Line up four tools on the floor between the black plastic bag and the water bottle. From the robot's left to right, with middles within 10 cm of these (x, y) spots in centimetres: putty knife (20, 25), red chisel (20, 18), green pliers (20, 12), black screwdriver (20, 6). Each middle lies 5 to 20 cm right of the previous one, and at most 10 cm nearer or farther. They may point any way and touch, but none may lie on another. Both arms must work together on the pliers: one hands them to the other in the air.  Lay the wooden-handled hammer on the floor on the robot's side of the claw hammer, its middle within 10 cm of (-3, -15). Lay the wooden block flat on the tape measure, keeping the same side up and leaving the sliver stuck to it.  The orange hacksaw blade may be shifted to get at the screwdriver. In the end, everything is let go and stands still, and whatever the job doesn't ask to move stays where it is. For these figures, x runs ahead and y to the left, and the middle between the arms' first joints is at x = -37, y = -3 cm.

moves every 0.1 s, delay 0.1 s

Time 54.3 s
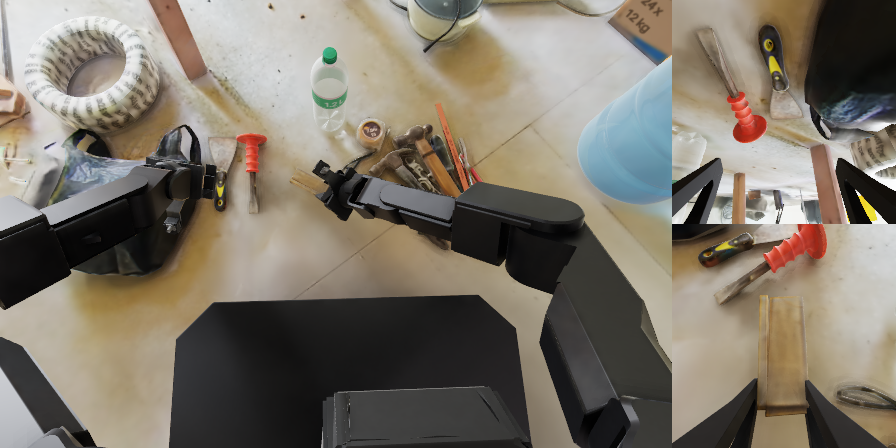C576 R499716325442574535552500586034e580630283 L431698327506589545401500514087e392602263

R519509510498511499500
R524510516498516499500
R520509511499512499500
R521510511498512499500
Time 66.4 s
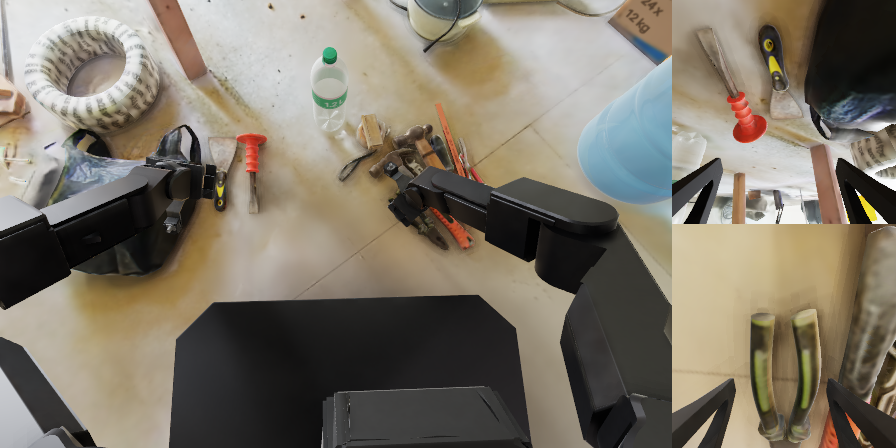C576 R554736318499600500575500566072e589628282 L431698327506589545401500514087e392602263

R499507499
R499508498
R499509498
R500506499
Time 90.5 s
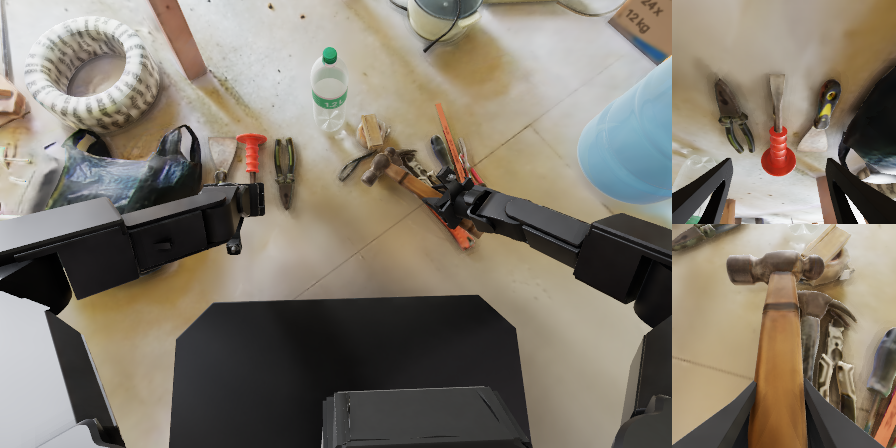C576 R559715320446572543561498579033e621620266 L454706315497594535400498497071e406615270

R477496483501487501490
R476497481503484500490
R480497486501489501490
R476499483500488502490
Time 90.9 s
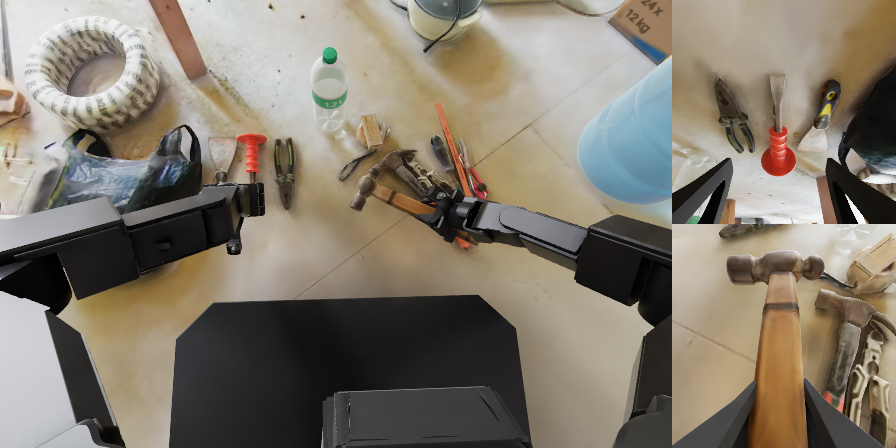C576 R553716310439572533545498589033e620620266 L454706315497594535400498497071e406615270

R472502480502485502490
R474503483501487501490
R469506480500487502490
R468508479502484502490
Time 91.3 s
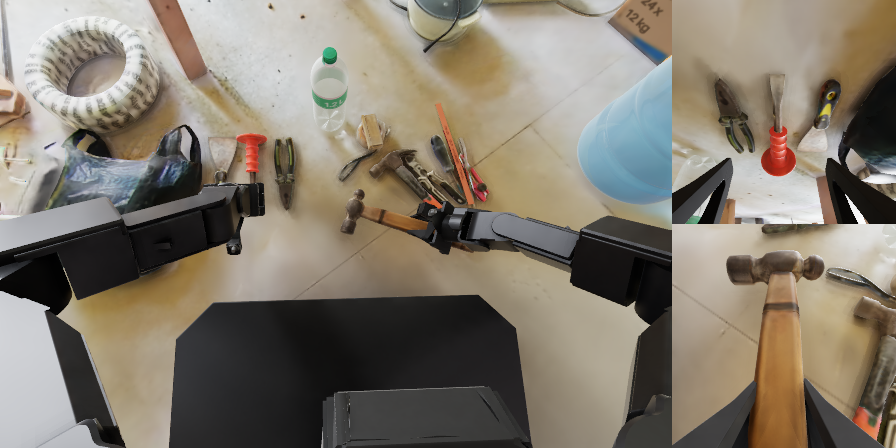C576 R548718302434572523531498595033e618621267 L454706315497594535400498497071e406615270

R473508482501487501490
R476515483500488500490
R480520485501488500490
R483521486500490499490
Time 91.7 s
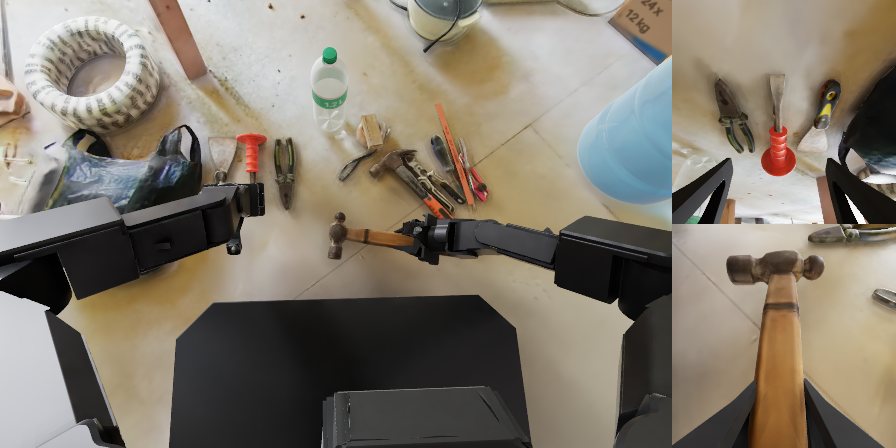C576 R540722294429570511513497599033e613624270 L454706315497594535400498497071e406615270

R487522491500495500490
R492522496
R496523496
R497521494
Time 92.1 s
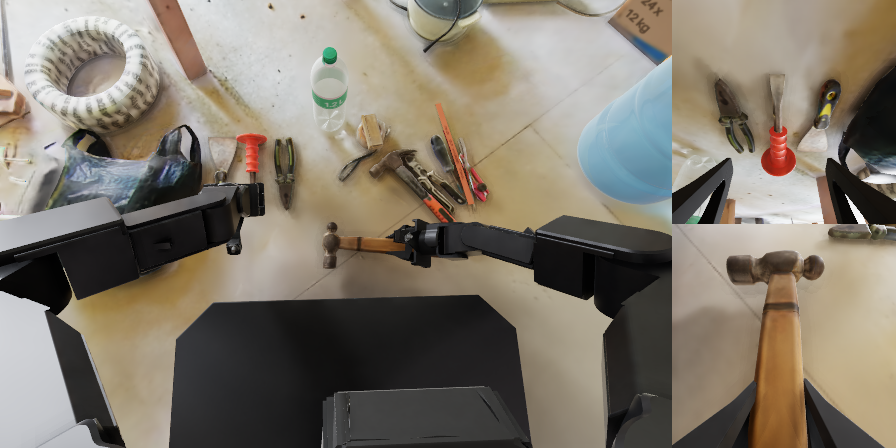C576 R537728293428569508507496600033e607628272 L454706315497594535400498497071e406615270

R495518493
R492515493
R492514492
R495516491
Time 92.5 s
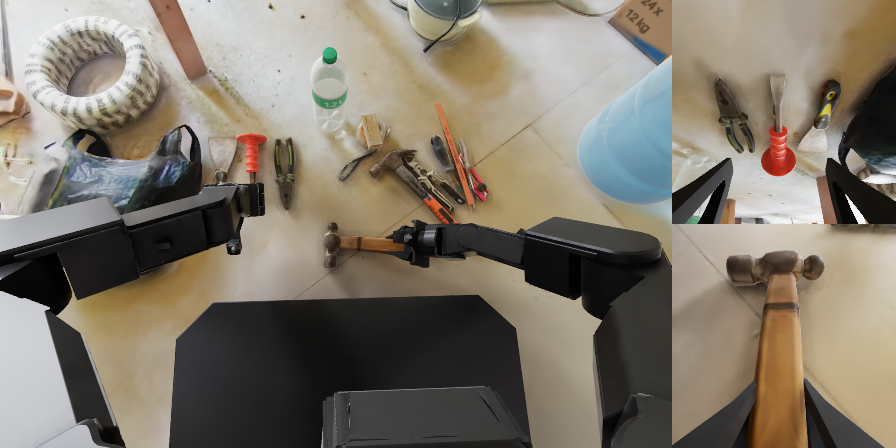C576 R537732294428569509508496600033e604630272 L454706315497594535400498497071e406615270

R497518490498498498490
R498519489498498497490
R499519488499498497490
R500519487499499496490
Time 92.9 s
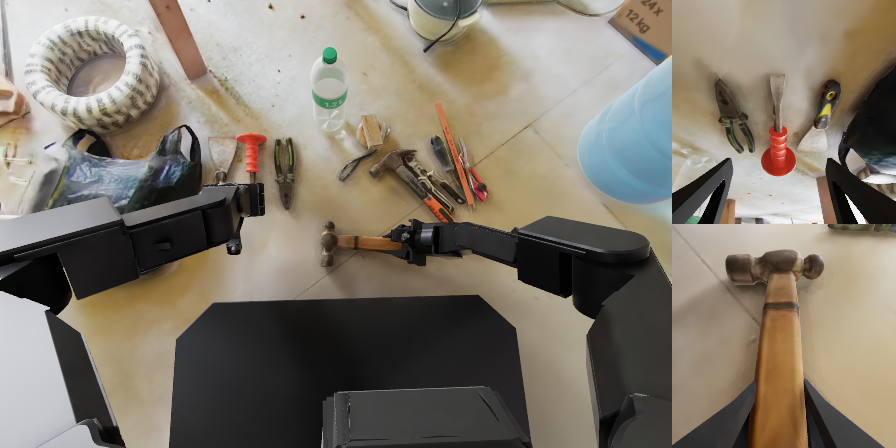C576 R536733294426567508507496600033e601632272 L454706315497594535400498497071e406615270

R501517487498499496540
R501516486498498496540
R502516487498499496540
R505515487498499496532
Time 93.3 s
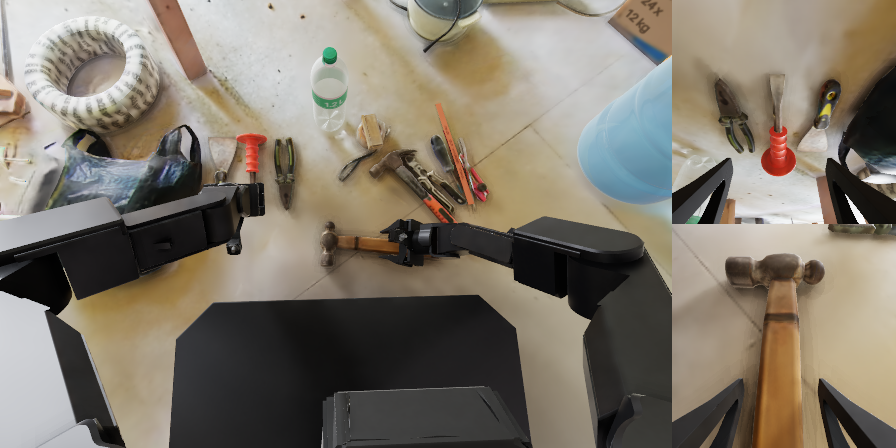C576 R534734295426567508507496600065e600632272 L454706315497594535400498497071e406615270

R507516487498499495517
R504512490498499496507
R502507495
R502504498
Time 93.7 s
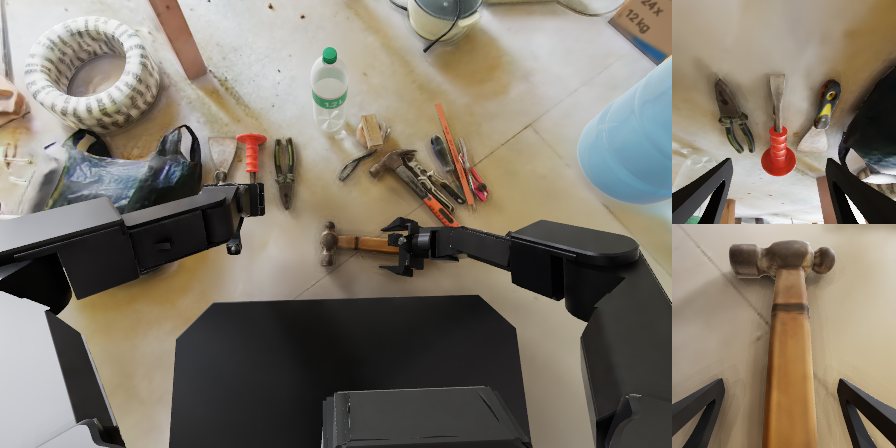C576 R535736293427568508507497600089e599634272 L454706315497594535400498497071e406615270

R502503497
R501502498
R500501498
hold
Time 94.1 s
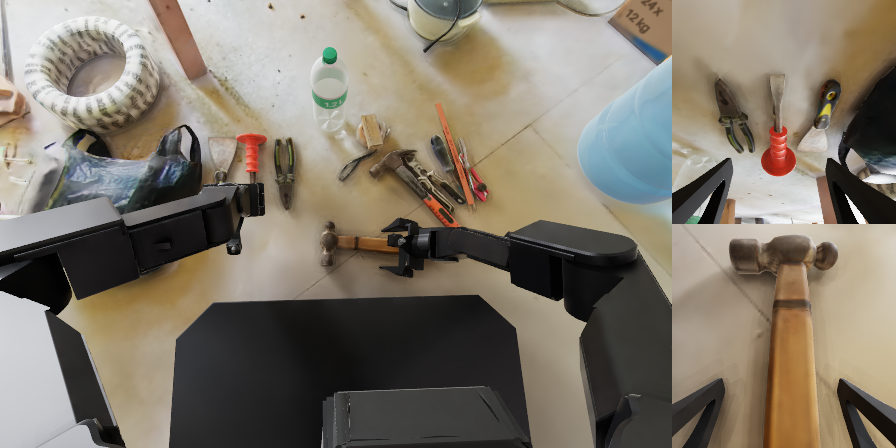C576 R536737292428569507507497600089e599633271 L454706315497594535400498497071e406615270

hold
R502491502
R504481505
R509463509501503501491
R517449518503507500491
R520449528503512499475
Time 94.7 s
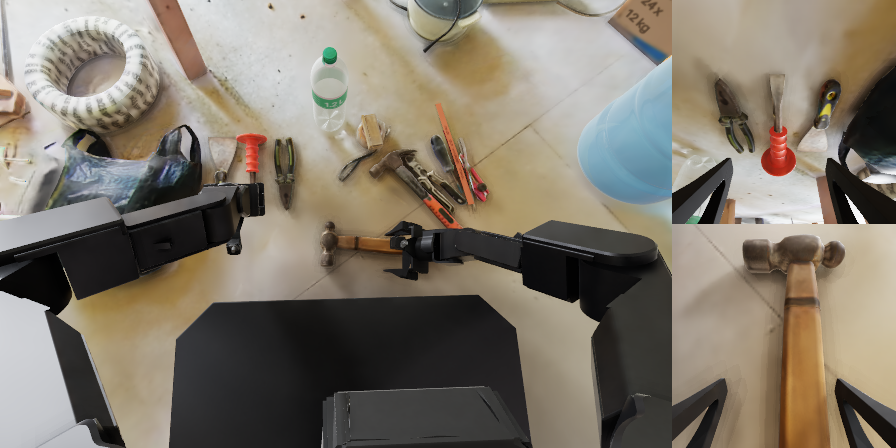C576 R539732290431572507508499600082e605630271 L454706315497594535400498497071e406615270

R516455533503517498480
R512464534504518498472
R512468531503517498482
R518478533503518496492
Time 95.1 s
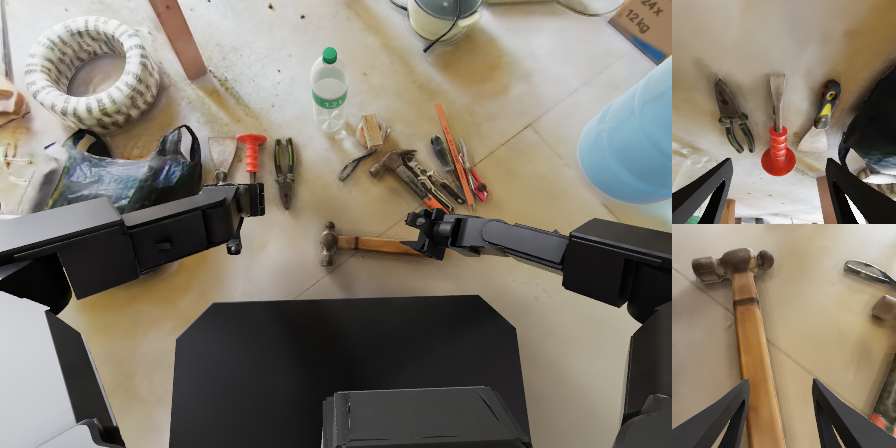C576 R547720301441577524531494595044e617622268 L454706315497594535400498497071e406615270

R519483534503518497500
R519489531502519497500
R520493529502519495500
R520496525501518495500
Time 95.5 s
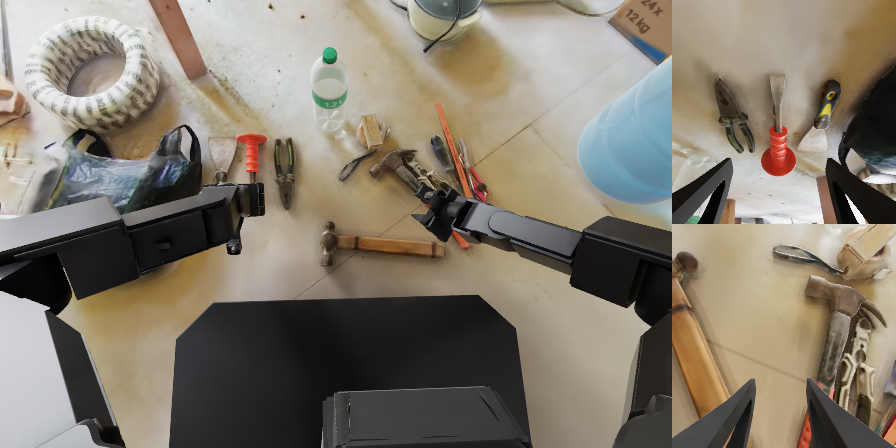C576 R556716314456580541555487583040e620620266 L454706315497594535400498497071e406615270

R517498525501518496500
R516498527502519496500
R516499528502519496500
R518500527501519496500
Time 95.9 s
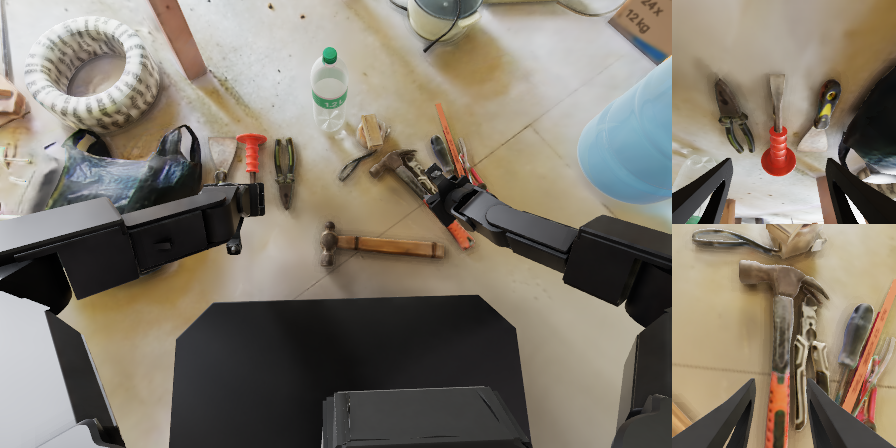C576 R564716325476582552573480565040e618622266 L454706315497594535400498497071e406615270

R521500528501519495500
R521502528501518496500
R518503526501516497500
R516502522501513497500
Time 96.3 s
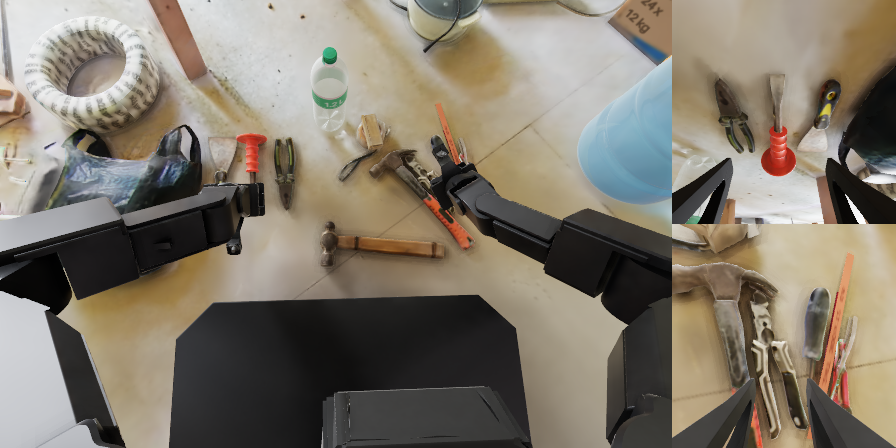C576 R571718334496583556585474545040e613625268 L454706315497594535400498497071e406615270

R511504518501508498500
R510505515501505499500
R509505514502505500500
R508503513502504500500
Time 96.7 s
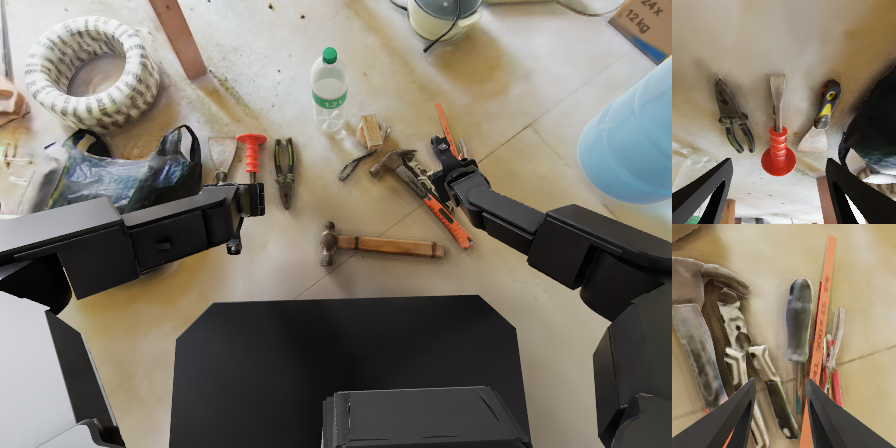C576 R575722338505583556588470537040e608628270 L454706315497594535400498497071e406615270

R505502511501503500500
R504501510502503501500
R503500511502503501500
R504501510501503501500
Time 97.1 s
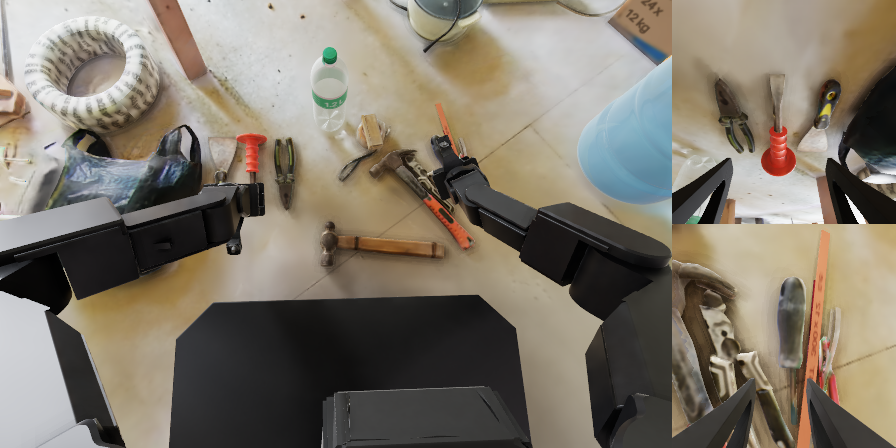C576 R577724341507583556589469534040e605629271 L454706315497594535400498497071e406615270

R503501510502503501500
R503498509502502501500
R502497506
R501495506
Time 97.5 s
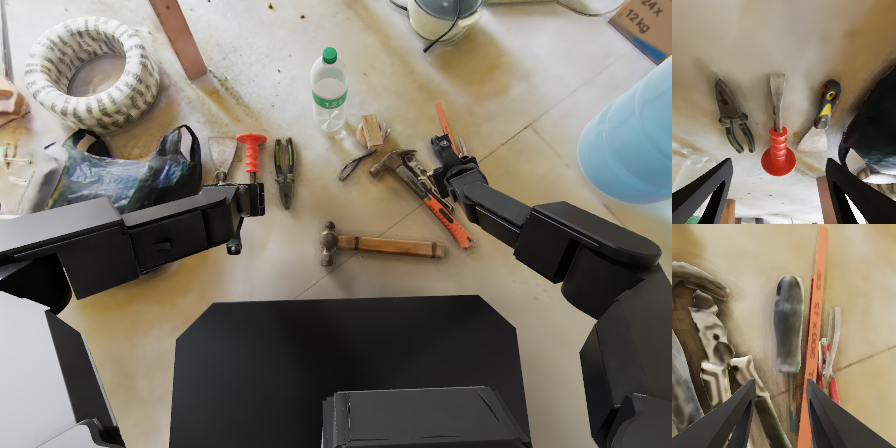C576 R578726342508582556589469533040e603630272 L454706315497594535400498497071e406615270

R501495506
R501495506
R501496505
R502496504
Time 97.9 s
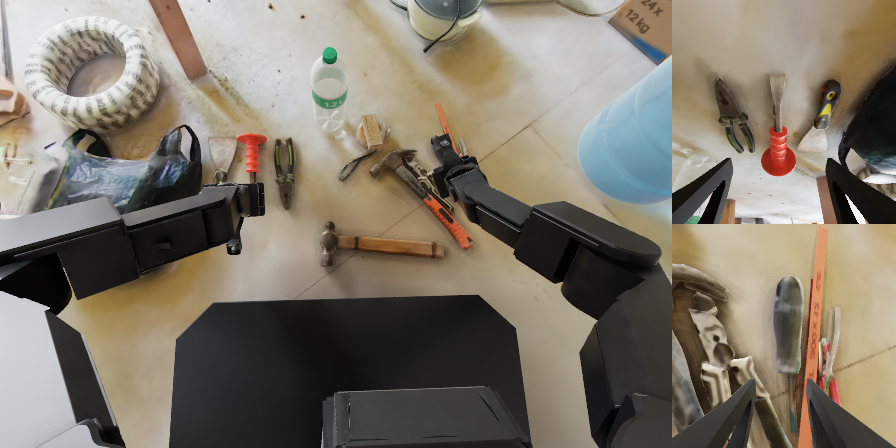C576 R578726342508582556589470533040e603630272 L454706315497594535400498497071e406615270

R501496504
R501497504
R501497504
R501497503
hold
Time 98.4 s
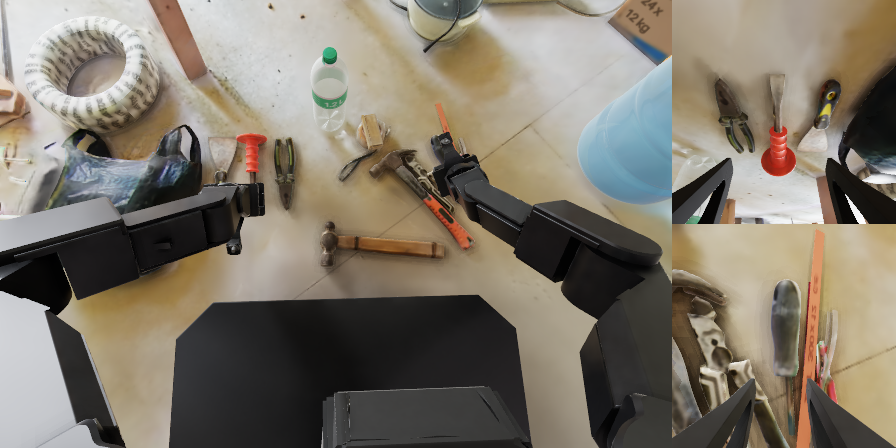C576 R578725343508582557590470532040e603630272 L454706315497594535400498497071e406615270

hold
hold
R502506502
R505511504
R508515505
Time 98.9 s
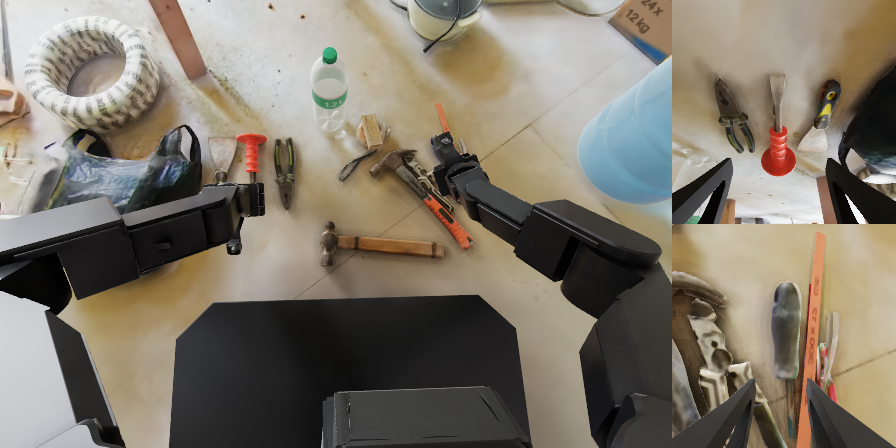C576 R578726344507582557590470533040e603630273 L454706315497594535400498497071e406615270

R505516504
R503511502
R504510501
R503510502
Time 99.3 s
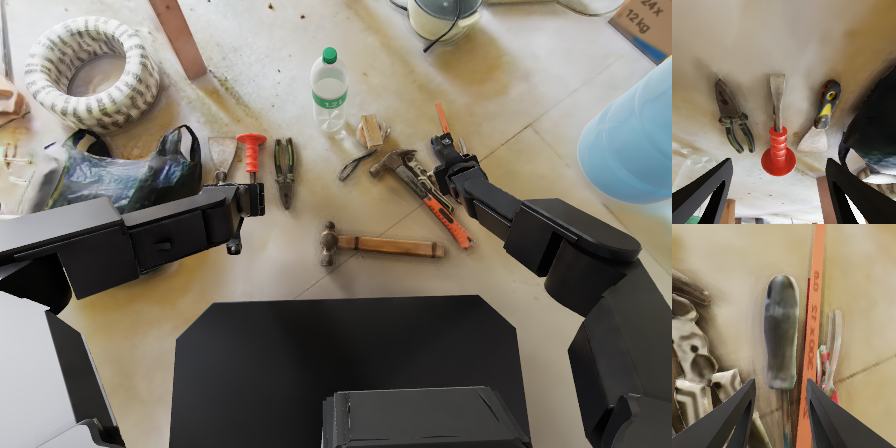C576 R580731345507582557590470532040e598632274 L454706315497594535400498497071e406615270

R502511502
R500507501
R501506501
R502507501
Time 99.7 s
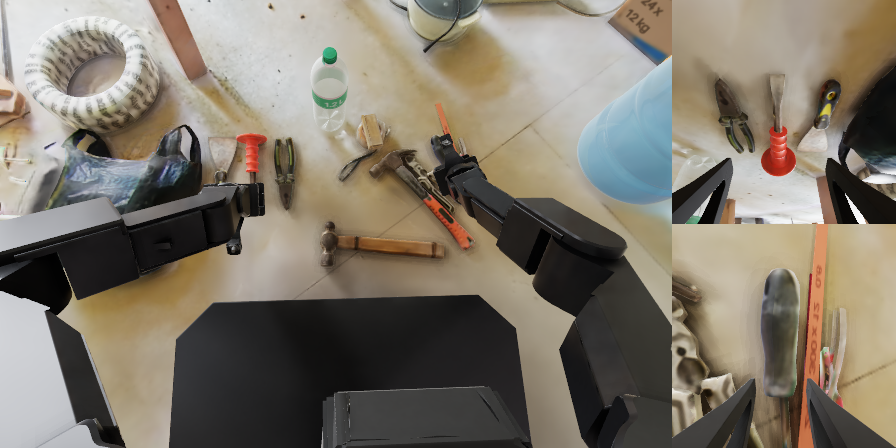C576 R581734346507582557590470532040e594633275 L454706315497594535400498497071e406615270

R501508502
R500508502
R500505501
R499503499
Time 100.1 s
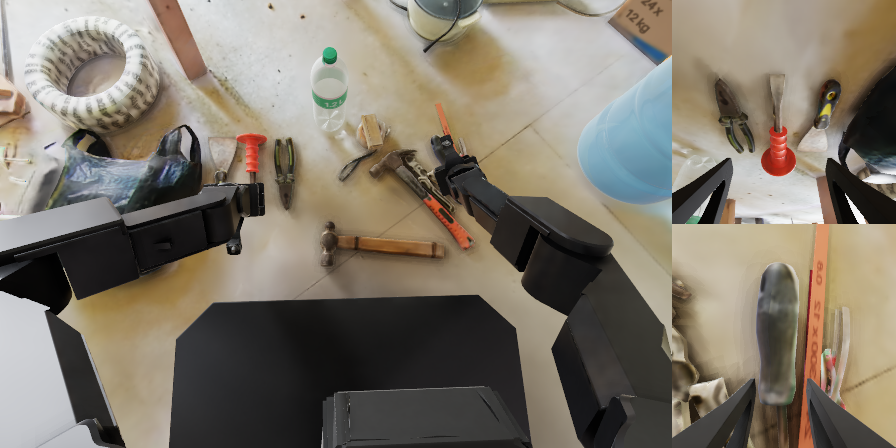C576 R582736347507582557590470532040e590634276 L454706315497594535400498497071e406615270

R498502499
R498502499
R497502499
R496502499
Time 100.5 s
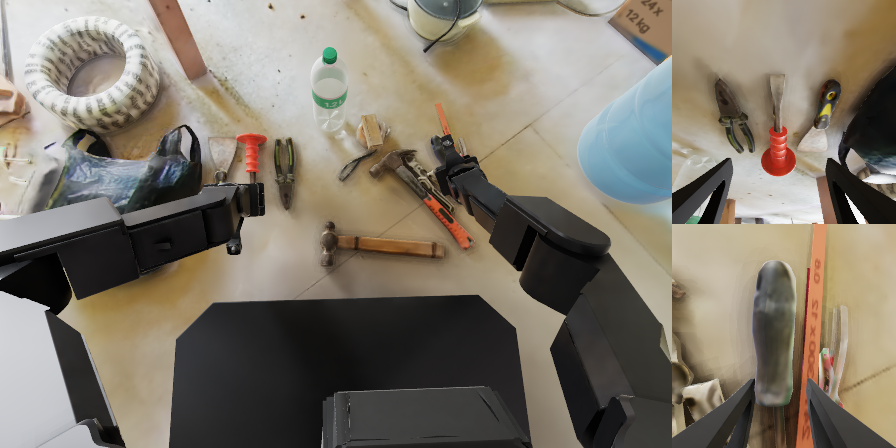C576 R583736347508582557590469532040e590634276 L454706315497594535400498497071e406615270

R496502499
R496502499
R496501499
R496501499
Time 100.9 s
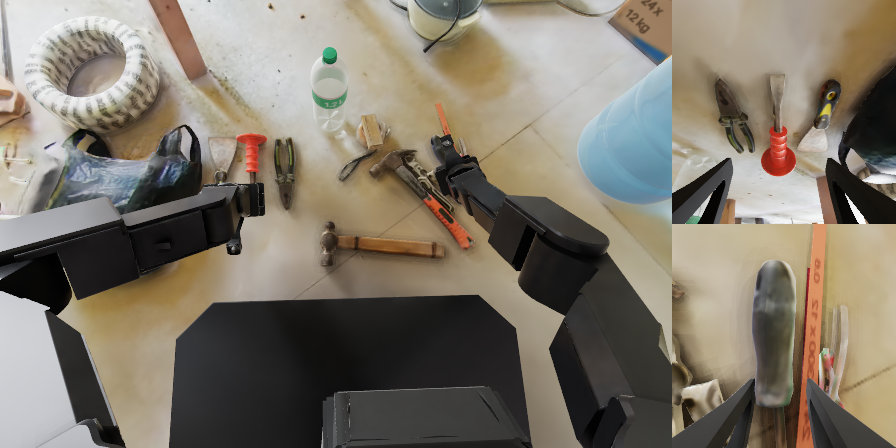C576 R583736347508582557590469532040e589634276 L454706315497594535400498497071e406615270

R497501499
R498501499
R498501499
R499501499
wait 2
R499500499500499500460
R499500499500499500460
R501500500500500499472
R502500500500500499472
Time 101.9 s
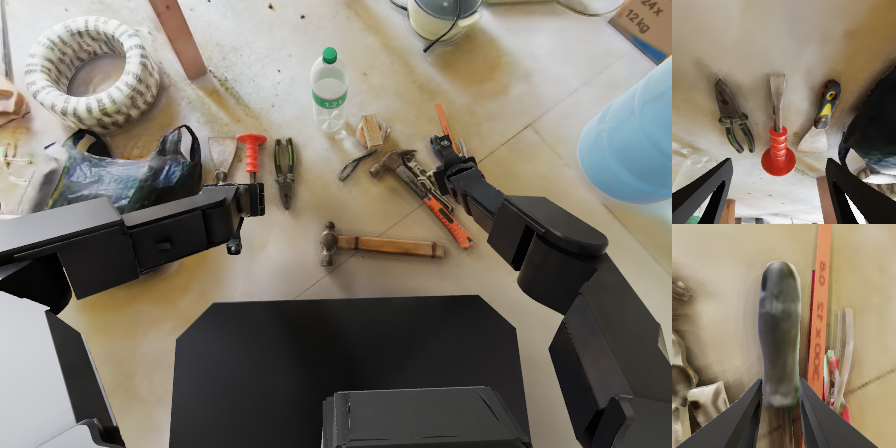C576 R581736347507582557590470532028e589634276 L454706315497594535400498497071e406615270

R502500500500500499472
R501499499500502499490
R498498499500504499490
R492494498499503501490
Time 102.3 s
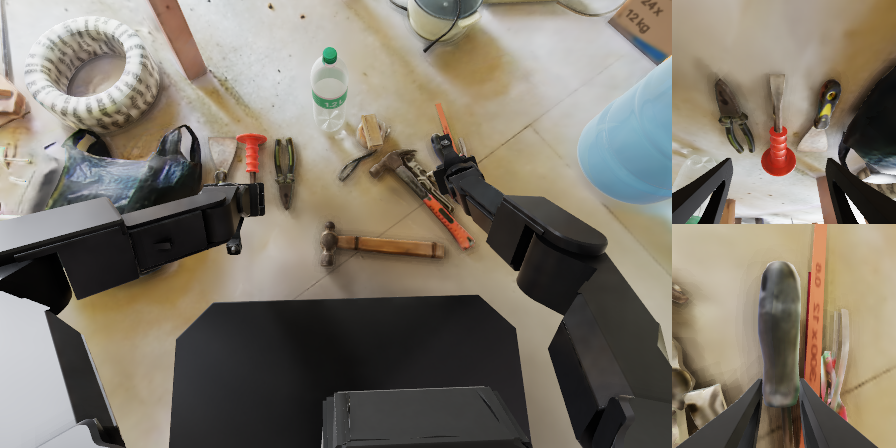C576 R582736348509581558590468530028e589634276 L454706315497594535400498497071e406615270

R492490498499503502490
R495482499
R503476500
R504471502
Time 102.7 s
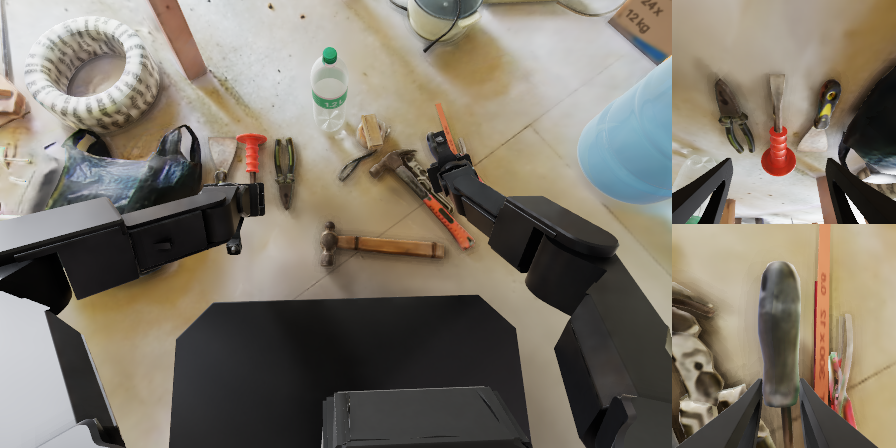C576 R578732347510582556591469528028e593633275 L454706315497594535400498497071e406615270

R500466506
R497474509
R497484509503498500490
R502494505
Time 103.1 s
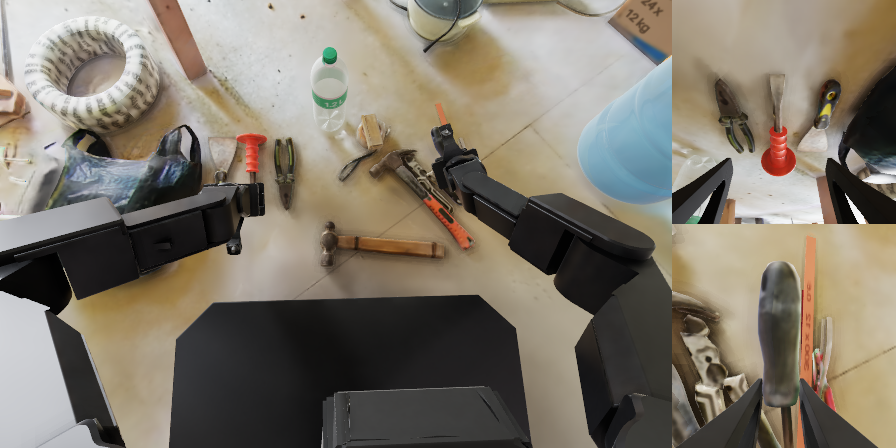C576 R577724346510582556592471528028e601629274 L454706315497594535400498497071e406615270

R504496503
R504496503
R504496503
R504496503
R504496503
